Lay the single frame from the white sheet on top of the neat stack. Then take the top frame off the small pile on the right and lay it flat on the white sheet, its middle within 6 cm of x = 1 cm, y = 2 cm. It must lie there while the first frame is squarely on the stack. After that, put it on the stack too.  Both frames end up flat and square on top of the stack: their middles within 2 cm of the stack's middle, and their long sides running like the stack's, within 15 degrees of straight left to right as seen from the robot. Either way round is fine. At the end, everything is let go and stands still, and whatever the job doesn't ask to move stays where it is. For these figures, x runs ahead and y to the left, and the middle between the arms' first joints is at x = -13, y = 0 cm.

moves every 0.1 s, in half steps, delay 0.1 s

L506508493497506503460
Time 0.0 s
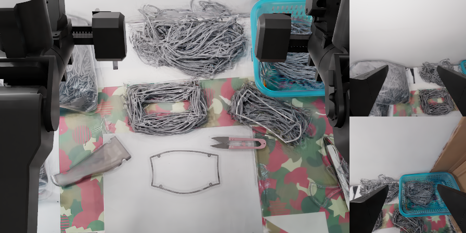C575 R552650329502566575600500497085 L461647328500562578600500499087

L511518485494512507460
L525538466488528514460
L536550452484540520473
L547566435478552526495
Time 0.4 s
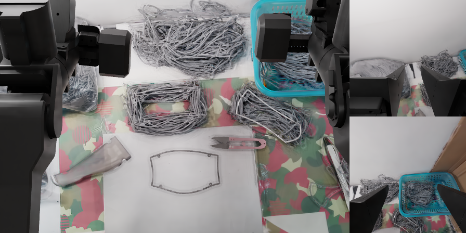C575 R552650329502566575600500497085 L464652324506567574599506486026

L552574428477558529500
L557580420474564530500
L559582419472566531500
L559580417473566533500
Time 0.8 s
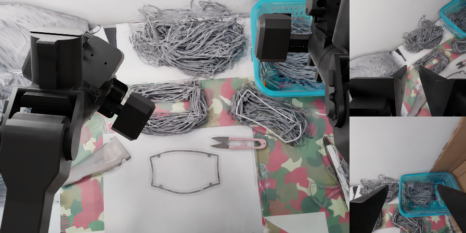C575 R552650329502566575600500497085 L475667309519581556582519445021

L559582417473566533500
L557580418473566533500
L555580419471566534500
L554580421475564532500
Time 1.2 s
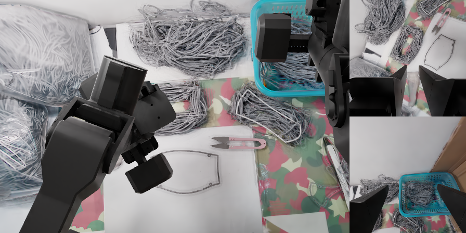C575 R552650329502566575600500497085 L487683292519594529543518411021

L551580425476560532500
L544574434478552526500
L537566443480546524500
L528556458484536520500
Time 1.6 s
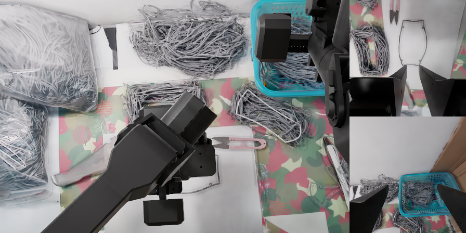C575 R552650329502566575600500497085 L497698278507600507501507400021

L523548467488528514500
L512532482494514507500
L505522491497506503500
L502510499
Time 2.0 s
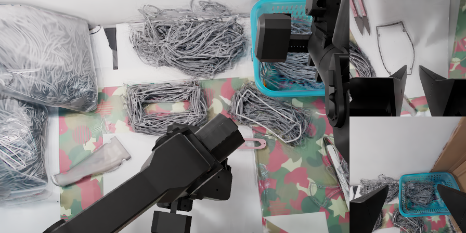C575 R552650329502566575600500497085 L501706272499600499484499401021

hold
hold
hold
L501512497
L504526494
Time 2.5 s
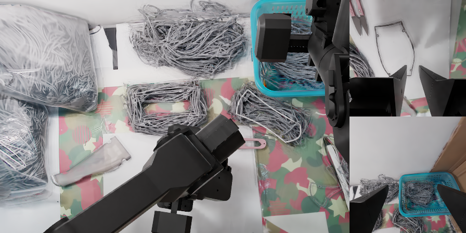C575 R552650329502566575600500497085 L501707272499600499484499401021

L505536491
L507538491500502500500
L506536493
L505530496
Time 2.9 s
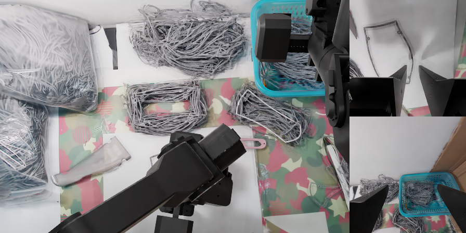C575 R552650329502566575600500497085 L502714270498600499483498401021

L504520498
L501514497
L500506500
hold
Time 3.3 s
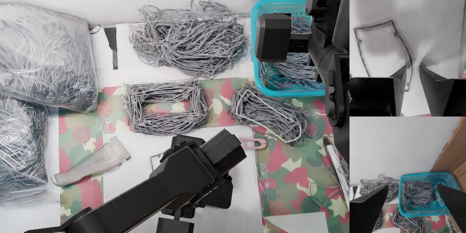C575 R552650329502566575600500497085 L503718269498600499483498401021

hold
hold
L500502500500500500495
L500504500500500500495
L500504500500500500495
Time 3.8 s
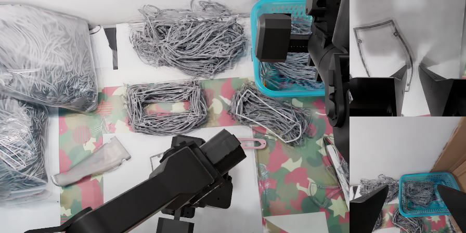C575 R552650329502566575600500497085 L503718270499600500483499401016

L501502497500500500495
L498502496500500500495
L498502496498500501495
L503498492
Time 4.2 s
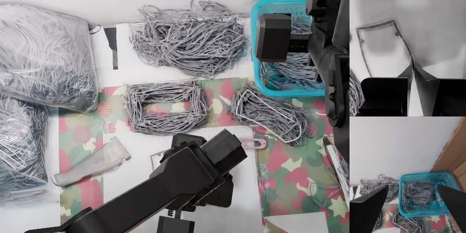C575 R552650329502566575600500497085 L503718271499600501483501401003

L497500497
L498494494
L498486494
L500468500
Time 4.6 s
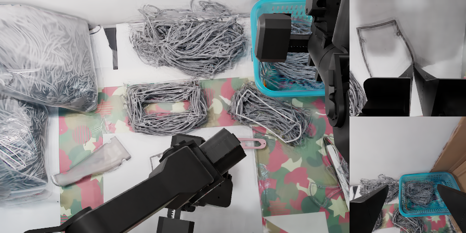C575 R552650329502566575600500497085 L502718270498600499484499401001

L500452504
L501446513
L496446517
L495458513
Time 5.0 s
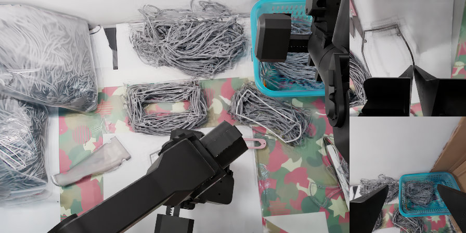C575 R552650329502566575600500497085 L502709271498600499484499401001

L498468512
L500484506
L499494503
hold
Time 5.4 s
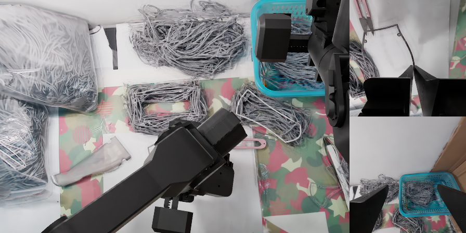C575 R552650329502566575600500497085 L501704273498600499484499401001

hold
hold
R498512494495494498460 L498498510
R495524489490488496460 L496498521
R493550477478476490460 L488500540
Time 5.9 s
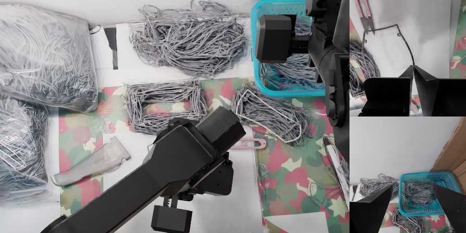C575 R552652328501567574600499499060 L501704275498600499484499401001

R491570469470468485473 L484500554
R488586462462458481494 L481500564
R487590458459454480500 L480500567
R486592456457452481500 L480500567
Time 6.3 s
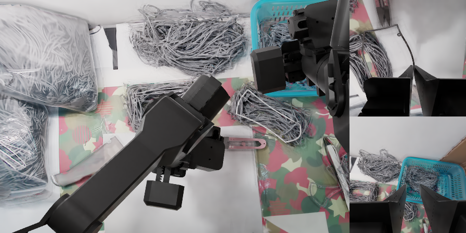C575 R550666322493582557597491524022 L498704285498600498484498401001

R487594453457452479500 L480500567
R485594454457450479500 L483506557500502500500
R487594453457452479500 L486512549
R491590458460456482500 L492518532
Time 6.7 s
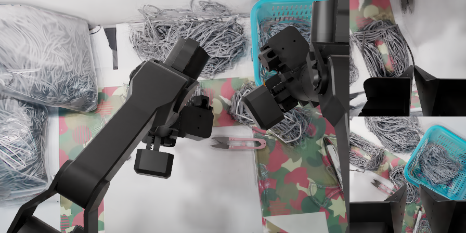C575 R547684312491596527581492558021 L494705297499600498483498401001

R490586461464458482500 L495524519
R493574468472466486500 L498524505
R494564474476474488500 L498522501
R496544486486486493500 L500514500
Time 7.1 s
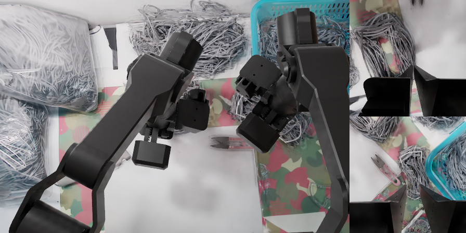C575 R546700305498600502562500579021 L493710301499600498483498402001

R497530493494492496500 L500510500
R499514498 L501504502
R500504500
hold
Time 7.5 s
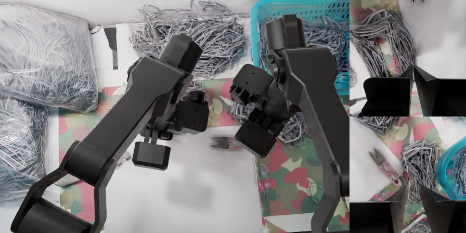C575 R545705304500600498558502581021 L493711301499600498483498402001

hold
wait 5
R501500497 L500500500500500500522
L499500498500500500522
R502500495 L500490500500500500516
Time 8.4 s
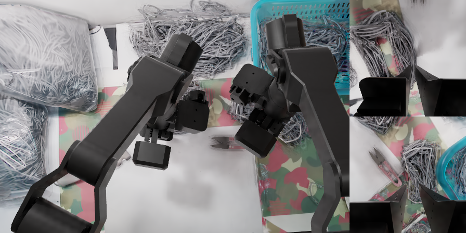C575 R545705304500600498558502582021 L493711301499600498483498402016

R501500493 L497482499
R502510490 L476464499
R503518492 L452452499
R503524492 L419444497
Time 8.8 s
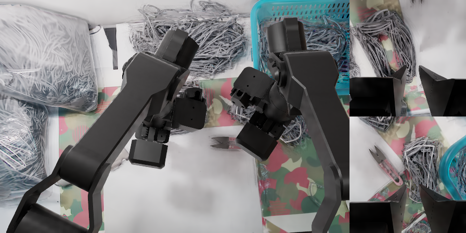C575 R546706302500600498558502582021 L490706301499600498483498401021

R501526493 L396442496
R500524496 L383442495
R501524497 L381444496
R502520499 L389454494
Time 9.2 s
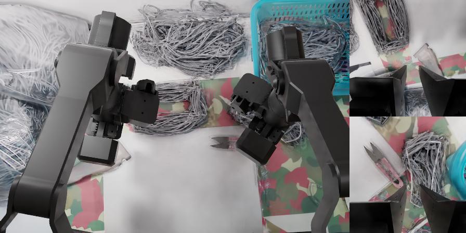C575 R546711301500600498558502582021 L469695300499600497483497401021

R501518497 L398464495
R501512497 L427480496
R499508498 L451490497
L480498498
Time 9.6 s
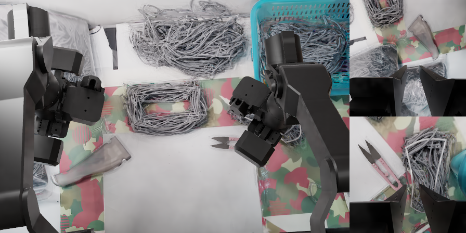C575 R546714301500600498558502582021 L451689299500600498483498402021

L493498499
hold
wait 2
R500502500500502500495
R500502500500502500495
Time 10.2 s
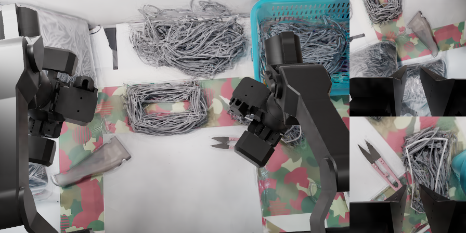C575 R546714301500600498558502582020 L449688299500600498482498402021

R500502500500500500495
R500502500500500500495
R501500502500500500495
R500500500500500500495
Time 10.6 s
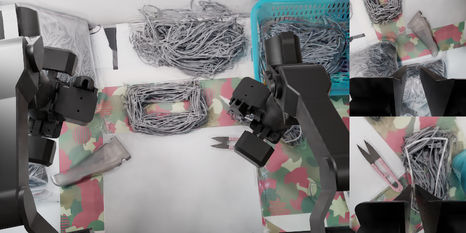C575 R546714301500600498558502581006 L449688299500600498482498402021

R500500500500500500495
hold
R500492500
R500482500
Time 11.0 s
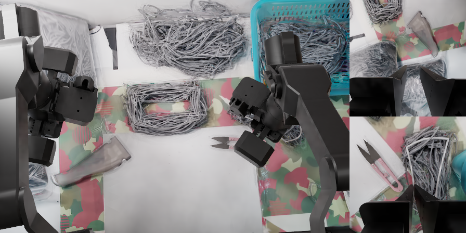C575 R546714301500600498558502581000 L449688299500600498482498402021

R494466496500500500507
R489458494
R485462491
R485470491
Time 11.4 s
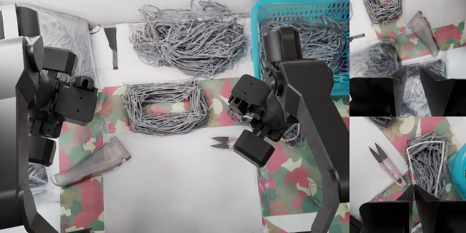C575 R545708300500600497558502582000 L449688299500600498482498402021

R491482495
R497494499
hold
hold
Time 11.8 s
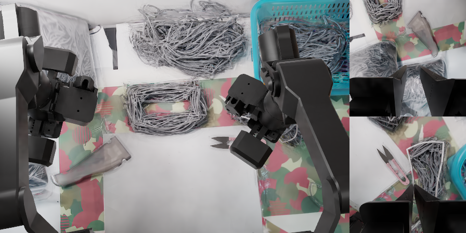C575 R543705299500600498558502582000 L449688299500600498482498402021

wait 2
R486498493500494500500
R473500481500488500500
R445500462500474500500
R426500448500464500500
R413500441500458500500
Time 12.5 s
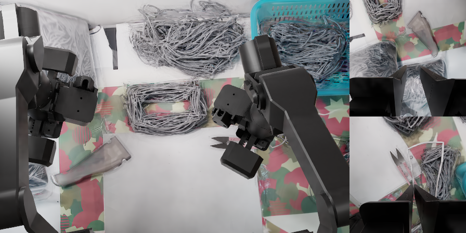C575 R536705294501600498547501588000 L449688299500600498482498402021

R411502438500458500500
R410510436500458500500
R411516438500458500500
R423526445500462500500
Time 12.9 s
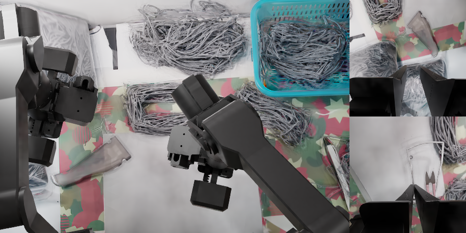C575 R518706282501600498519501598000 L449688299500600498482498402021

R434532456500468500500
R460536471499480498500
R476534484500488500500
R492532492
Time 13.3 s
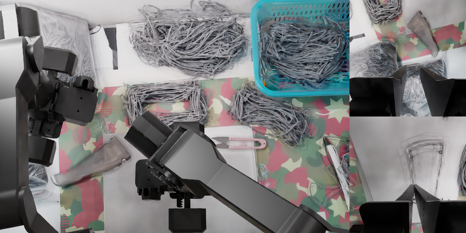C575 R506712274502600499500501600000 L449688299500600498482498402021

R499528498
R500520500
R500512500
R500504500
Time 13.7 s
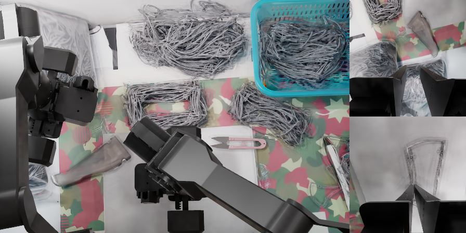C575 R506717274501600499499501600000 L449688299500600498482498402021

hold
hold
hold
R502500499499500498522
R500500500499500498522
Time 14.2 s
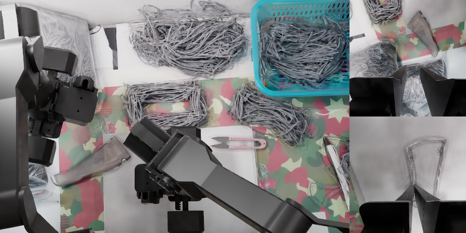C575 R506717274502600499498501600005 L449688299500600498482498402021

R498488501500500500513
R498480501
R502468499
R500462500
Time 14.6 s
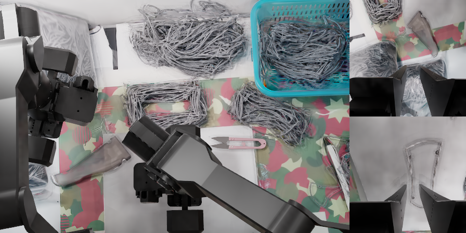C575 R506714274502600499498501600021 L449688299500600498482498402021

R500466500
R500474500
R502486499
R500494500
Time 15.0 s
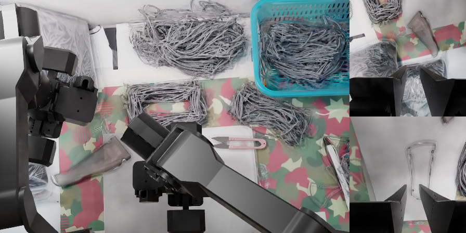C575 R506709274502600499498501600021 L449688299500600498482498402021

hold
hold
R501512502
R499522503
R500532500
